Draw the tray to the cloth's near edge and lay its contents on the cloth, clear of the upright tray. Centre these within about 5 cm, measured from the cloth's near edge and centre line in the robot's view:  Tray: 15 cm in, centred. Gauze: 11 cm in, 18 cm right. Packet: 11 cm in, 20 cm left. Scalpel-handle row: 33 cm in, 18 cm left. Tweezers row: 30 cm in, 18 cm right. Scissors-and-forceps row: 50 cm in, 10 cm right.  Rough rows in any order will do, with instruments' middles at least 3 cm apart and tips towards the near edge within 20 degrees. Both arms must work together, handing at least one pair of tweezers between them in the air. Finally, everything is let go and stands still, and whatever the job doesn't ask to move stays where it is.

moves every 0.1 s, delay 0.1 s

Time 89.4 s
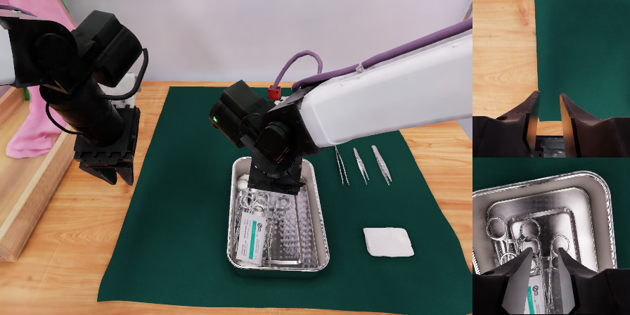C545 R518613350515576563598497481031 L452597337497593537600504497025

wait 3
R500505499
R500509499
R500514499
R500516499
R501514498
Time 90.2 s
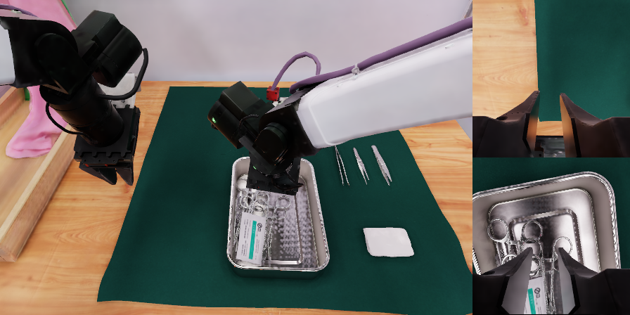C545 R517614351514576564598498481031 L452597337497593537600504497025

R503514497
R504514495
R505516494
R506517493
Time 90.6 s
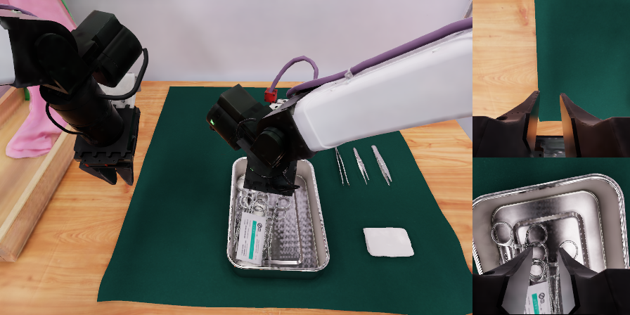C545 R516616352513575564598499481031 L452597337497593537600504497025

R506517493
R506516493
R506514494
R506512494
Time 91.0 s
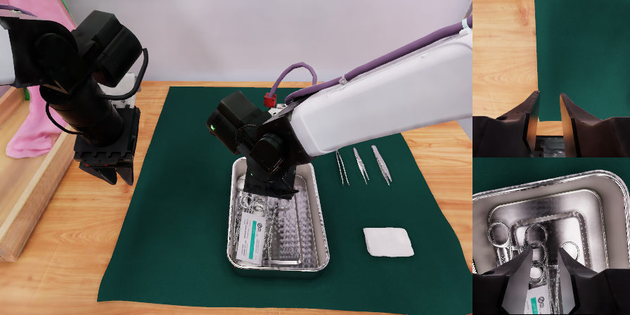C545 R516618352513575564598499481031 L452597337497593537600504497025

R506511494
R507510493
R507510493
R507510493498500498500
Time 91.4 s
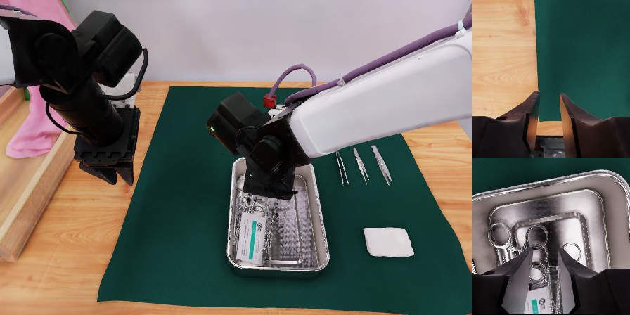C545 R516618352513575564598499481031 L452597337497593537600504497025

R506508494
R503504497
R503504496
R503504496
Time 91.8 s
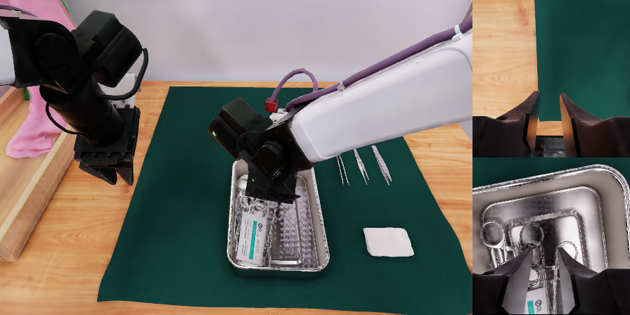C545 R517620351514575564598498481031 L452597337497593537600504497025

R502504496
R502503496
R502503496
R502503496
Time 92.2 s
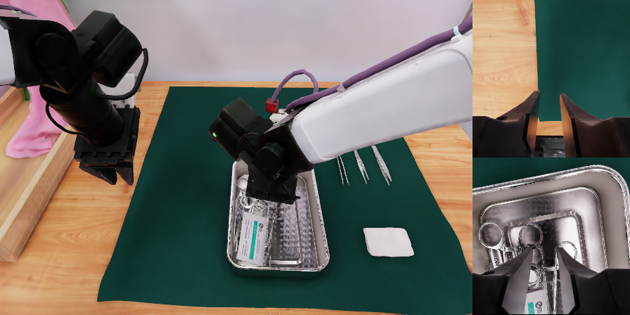C545 R517620351514575565598498480031 L452597337497593537600504497025

R502503496
R501503496
R501503496
R501502496
R501502496
R501502496
R501502497
R501502498
R501501498
R501501498
R501501498
R501501498
R501501498
R501501498
R501501498
R501501498
R500501498
R500501499499499499469
R499497505502500499469
R499497505503500499476
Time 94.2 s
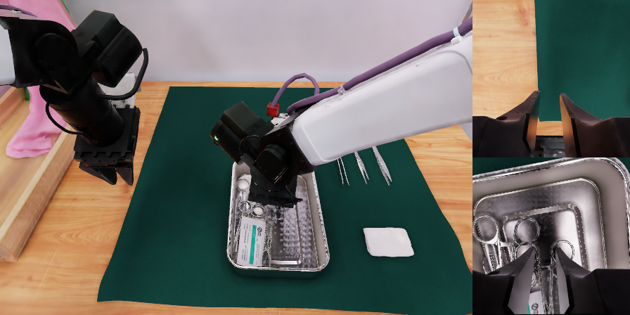C545 R518621349514577562598498481025 L452597337497593537600504497025

R498496505503500500476
R498497505503500500476
R500496509
R503496512
R505495514
R505494516
R504489516
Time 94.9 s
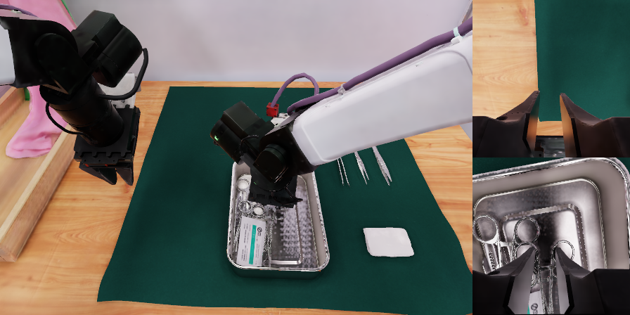C545 R518621349514577562598497482025 L452597337497593537600504497025

R504484515
R502472513
R500459512503500500490
R497442513504500501490
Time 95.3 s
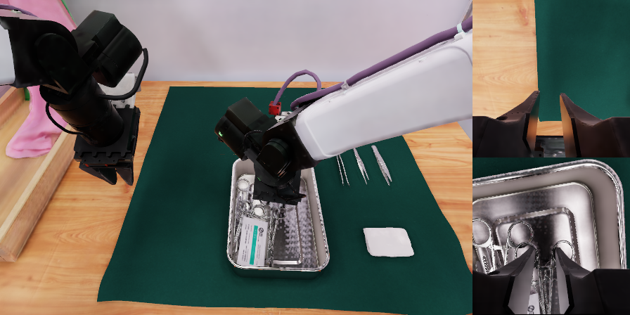C545 R520621350516579560598494482025 L452597337497593537600504497025

R494425516507500504490
R493433517508501505490
R496449514508501505490
R498469512507501504490
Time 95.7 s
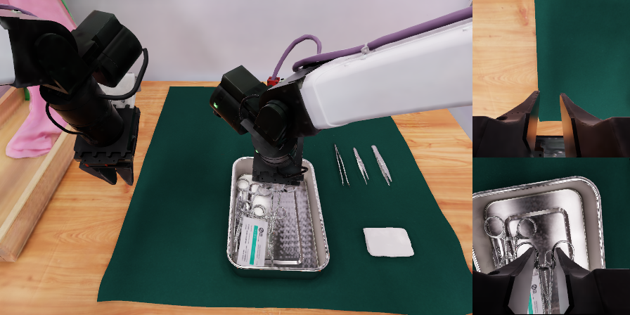C545 R519609351516579559598493483025 L452597337497593537600504497025

R499479511506501503490
R497479513507501504490
R496478514508501504490
R495479514508501505490
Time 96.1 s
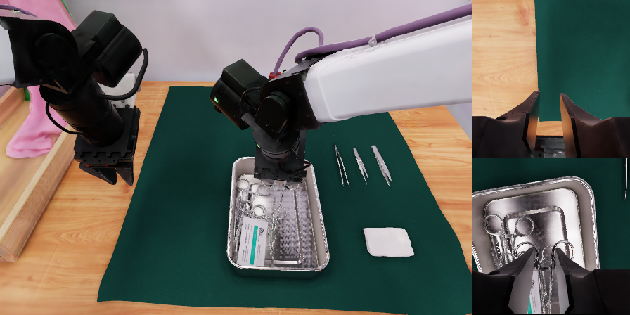C545 R520608350517579559598492483025 L452597337497593537600504497025

R494480513507501504490
R494484511506500504490
R495491509505500502490
R499498505
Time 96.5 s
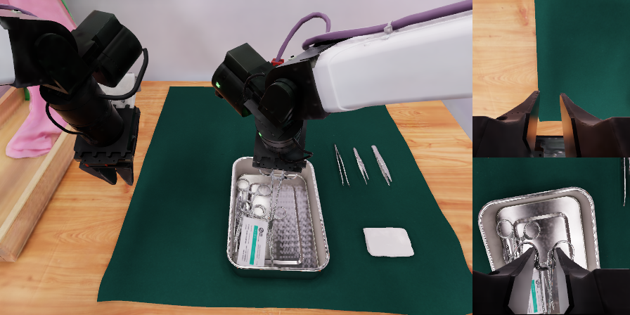C545 R519602353514577562598497482025 L452597337497593537600504497025

R501501502
R501502500
R502503499
R502503498
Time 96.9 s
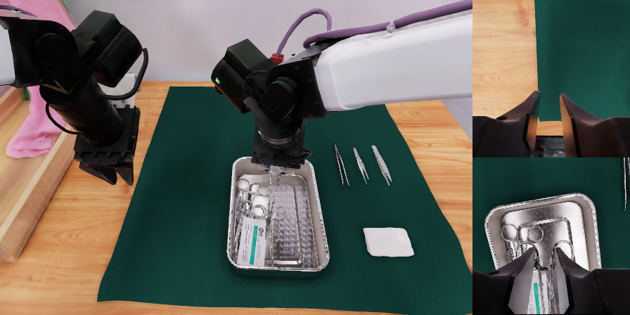C545 R518601354513576564598498482025 L452597337497593537600504497025

R501504498
R501504498
R501504498
R501504498
R501504498
R510503510 L513501496500501502500
R520503522 L526502493500502503500
R528503532500499499490 L538503490500502504500
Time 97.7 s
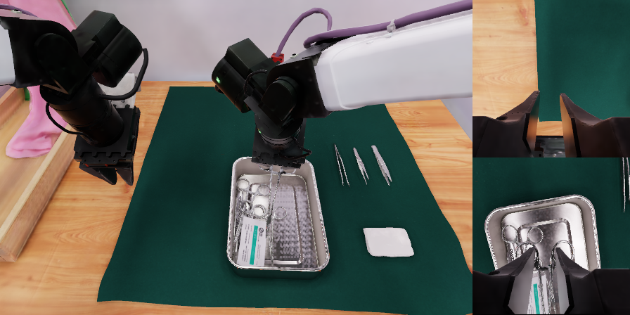C545 R519601355514575565598497482025 L453597336497593537600505497025

R521504526 L532502493499501504500
R516505525499495501490 L530501495500499504529
R513505526499493501490 L530500495501497505529
R516506531499493502490 L536500493501498506521
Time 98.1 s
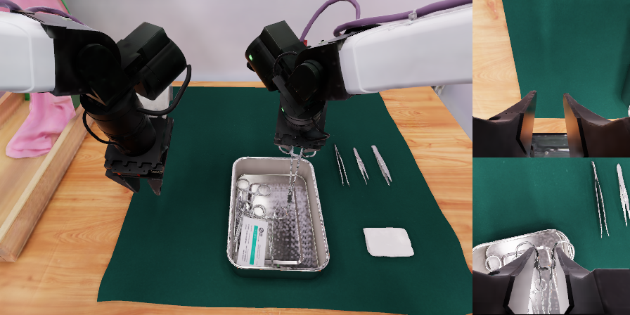C545 R529600364518573566597496478025 L463599333497593536599507491033

R514507526499495502490 L530501493500499505500
R513508528499494502490 L528501493500498505500
R510508531499493502490 L527501492500498506500
R514506537499493502490 L534501491501499507500
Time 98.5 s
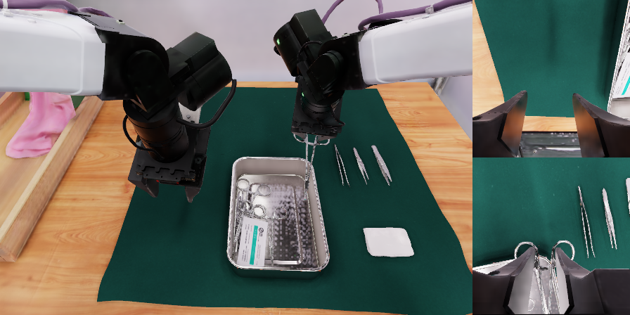C545 R537600372518573566598496479025 L473599331494593536599510488054

R509503533500494502490 L529502491501499506500
R509498536502494503490 L527502491501499506500
R507496538502493504490 L526502492501498506500
R511497543502493504490 L534501492501499507500
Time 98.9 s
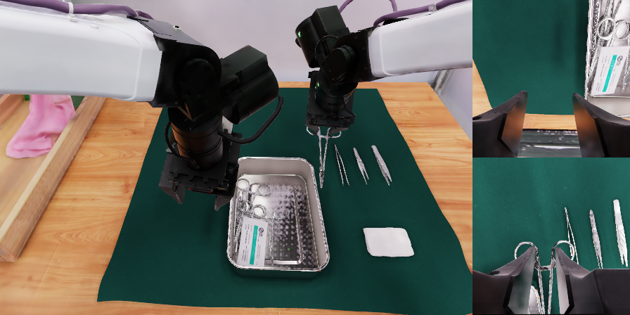C545 R545602380518573565598494480025 L484600328492593536598514486054

R509498537502494504490 L527502491501499506500
R511499536502494503490 L525503490500499507500
R510499537502493504490 L521502490500499507500
R512498544503493504490 L528501491501499508500
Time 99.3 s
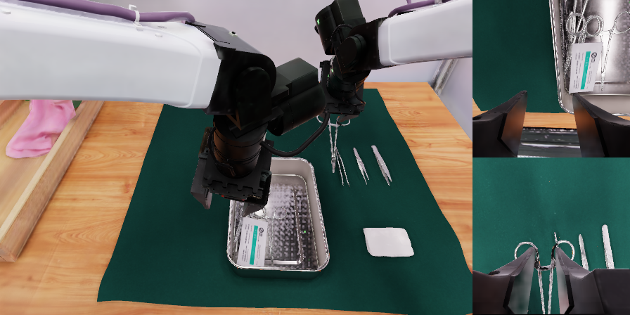C545 R552602389517573566598494482025 L495601325489593536597517484054

R509498537503494504490 L522502491501500507500
R511499537503494503490 L515507490501500507500
R510498538503493503490 L507509493501499507500
R514497545503493504490 L508510495501499506500
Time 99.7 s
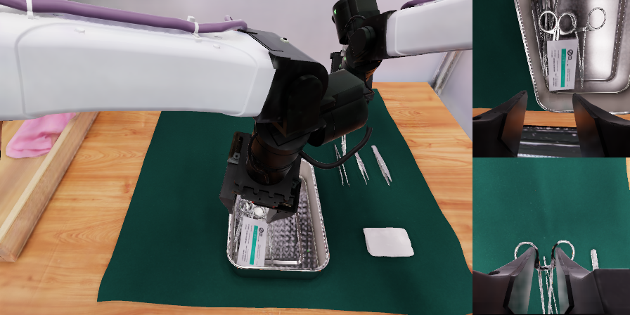C545 R559602399515572568598494484025 L504602323487592536596521483054

R511498536502494504490 L507509498501499505500
R513501535502494503490 L504513497501499504500
R512503533501493503490 L500515497502499504500
R514504539501493503490 L499518499502499503500
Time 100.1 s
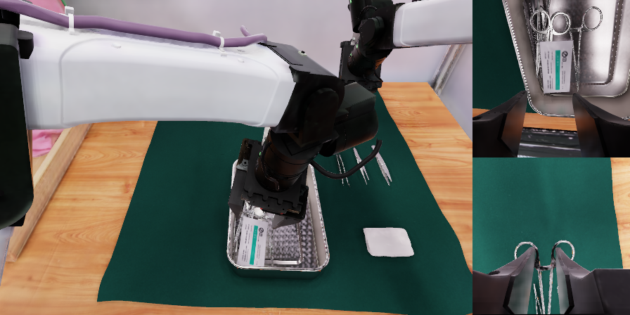C545 R565601409515570570599495484025 L506605323485592536596523483054

R510505530500494503490 L498518499502499503500
R513512527499494503490 L497524498501499504500
R512518527498494503490 L497528498501499504500
R510519530499494503490 L497529498501499504500
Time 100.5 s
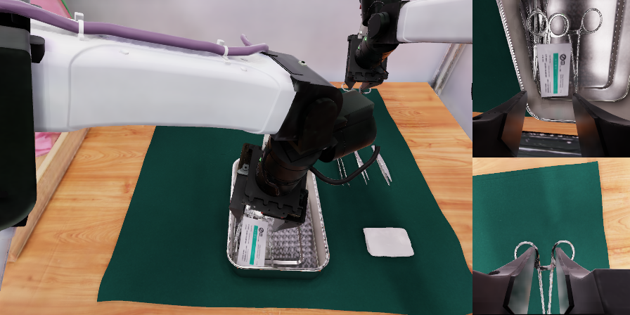C545 R572602418514569571599495485025 L507607323485592536596522484054

R512527530499495503490 L497524498501500503500
R511531525498495503490 L497516498502500503500
R508529523499495504490 L498510499502500502500
R505525520499495504490 L498507499502500503500
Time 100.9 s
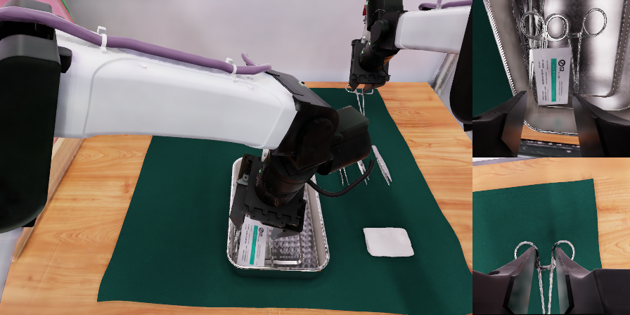C545 R578609428513569571599495487025 L507613323484592536596523484054

R502520516500495504490 L497507498502500503500
R499515514501495504490 L496507498501500504500
R498512513501495504490 L496507498501500503500
R497510513501496503490 L496506498
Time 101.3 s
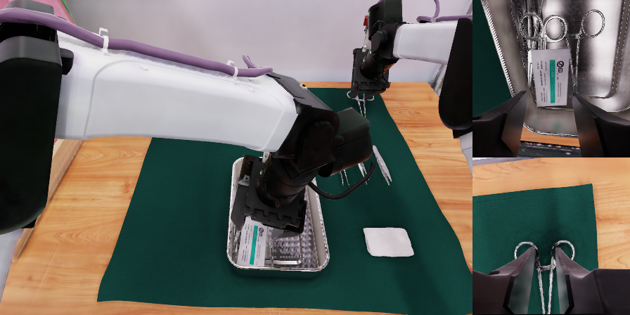C545 R582616431513570570599495487025 L507613323484591537596523484054

R497509513502496503490 L496503499
R496508509501496503490
R495509507501496504490
R495510507501496504490
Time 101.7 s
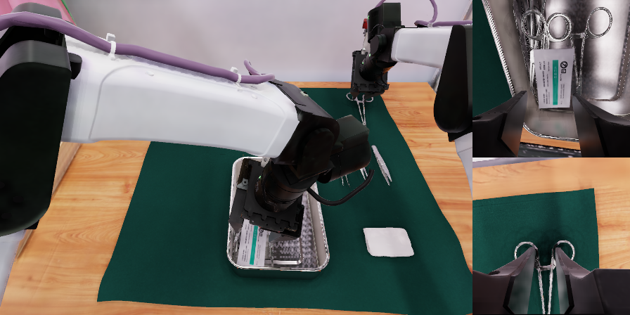C545 R582618432513570570599495487025 L506614322482591537595525484054

R495511507501496504490
R495511507501497503490
R495511507502497503490
R495510507502497503490
R494510507501496504490
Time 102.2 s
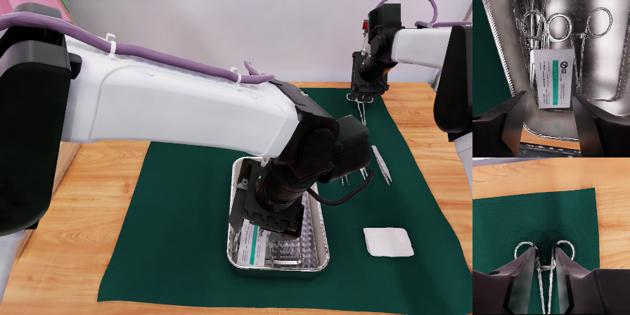C545 R582618432512570570599495488025 L506614322482591537595525484054

R494511506501496504490
R494512505501496504490
R495510505501497503490
R496506504501498502490
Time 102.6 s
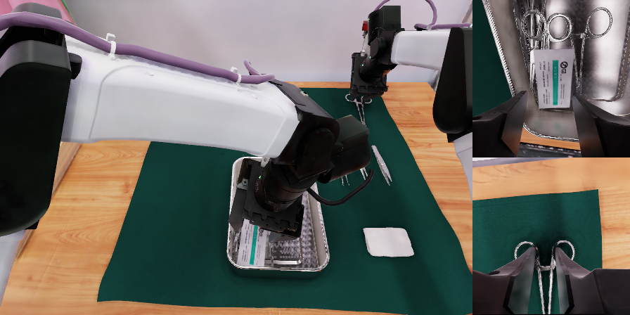C545 R582620433510570571599496489025 L506614322482591537595525484054

R497502503
R498500502
hold
hold
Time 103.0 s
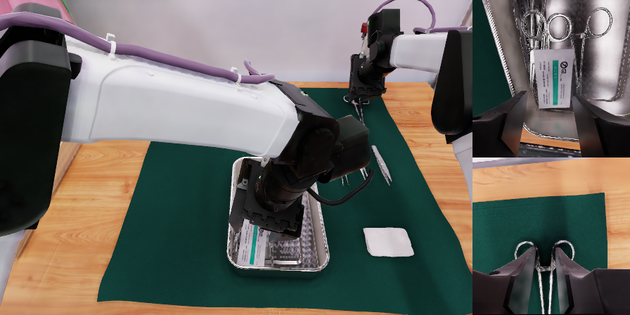C545 R581621434508569572600498491025 L506614322482591537595525484054

hold
hold
R500500499499500500514 L500500494500499499495
R500500499499500500510 L499501487499498498495
R500500499499500500510 L498502482499497497500
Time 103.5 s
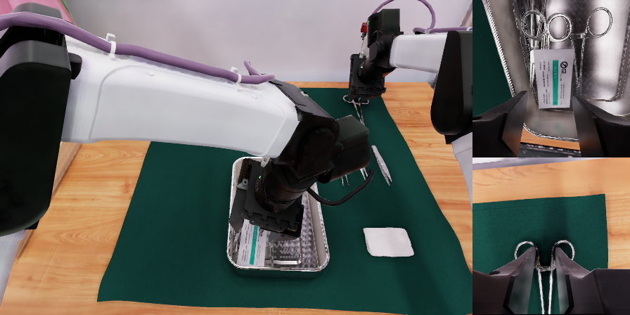C545 R581621435508569572600498491029 L506615322482591537595526484052

R500500497 L498501479499497495500
R500497497 L502499485500497493500
R500493497 L505499491501497492500
R500479495501500500500 L506500496501498494500
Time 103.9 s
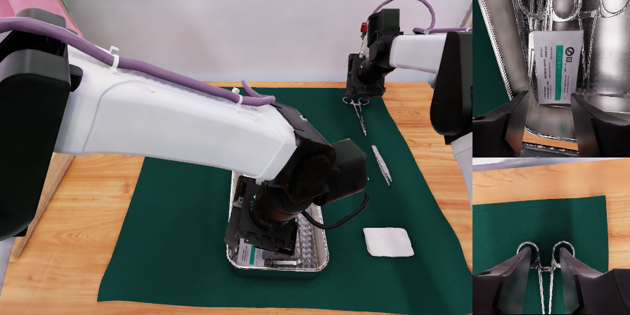C545 R581621435508569572600498491035 L503618317480591536595526485050

R500465494503500500500 L506503498500498495500
R500455484 L506502498500499496500
R499447474502500500500 L505502498499499496500
R499440470503500500500 L503503497499499497500
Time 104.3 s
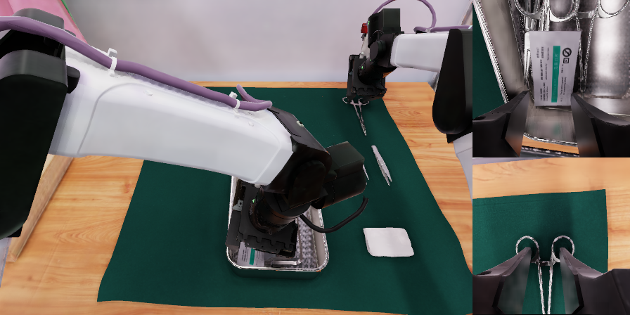C545 R581621433508570571600498491035 L504620317482591537596524487050

R499443482505500500500 L502502497
R499451483505500500500 L502501497
R499464482 L502501497
R499473477500500500500 L502501497
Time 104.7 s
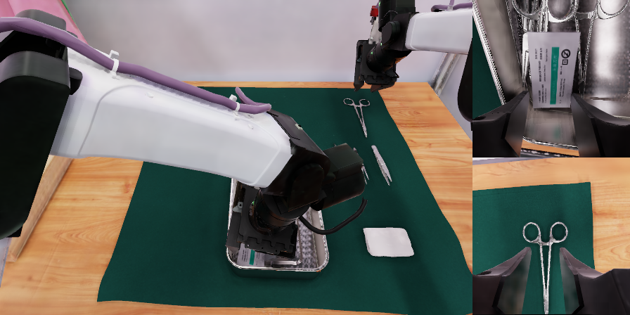C545 R581609427508569572600498491035 L504620317483591537596523487050

R499471481 L502501497
R499467486503500500500 L502501498
R499467486503500500500 L502501498
R499469486 L502501498
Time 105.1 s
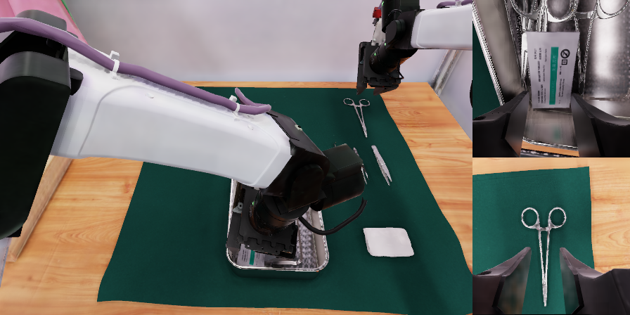C545 R580608422508571570600498491035 L504621317483591537597523488050

R499472486 L502502498
R499474486 L502502498
R499474486 L501502498
R499475489 L501502498
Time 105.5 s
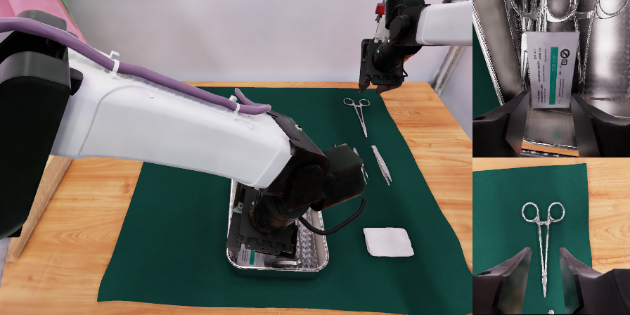C545 R580605419508571570600498491035 L504621317483591537597523488050

R499476491 L501502498
R499477493 L501502498
R499479493 L501502498
R499479493 L501502499
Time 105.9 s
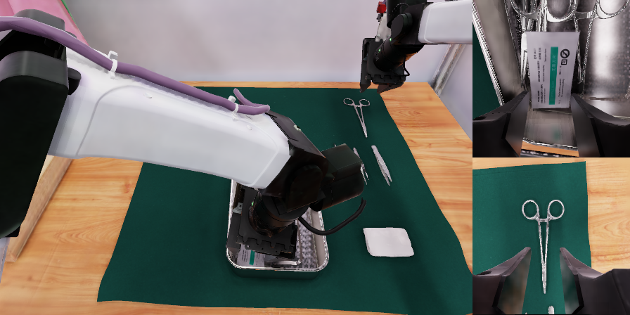C545 R580604418508571570600498491035 L504621316484591537597522488049

R499479494 L501502499
R499479496 L501502499
R499482499 L501502499
R499491499
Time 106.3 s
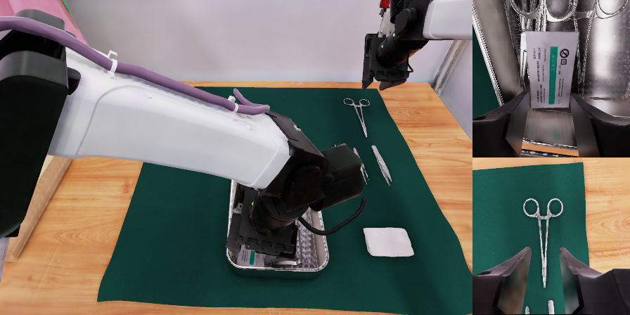C545 R580601417508570571600498491035 L505621316484591537597522488049

hold
R499508499
R500508499
R500506500
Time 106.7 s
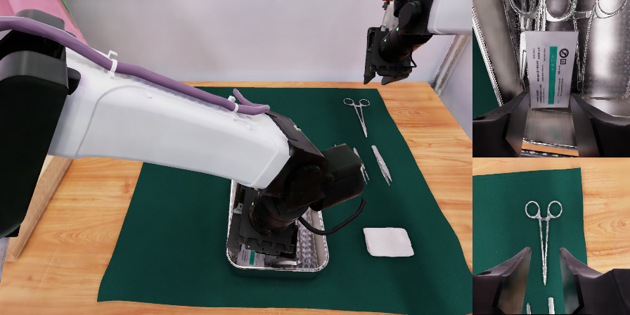C545 R580597417508569572600498491035 L505621316484592537597522488049

R500505500
R500505501
R500505500
R500505500
R500504500
R500504500
R500504500 L499501499500501500488
R500504501 L499501500500501500488
R500504500 L498501500500501501491
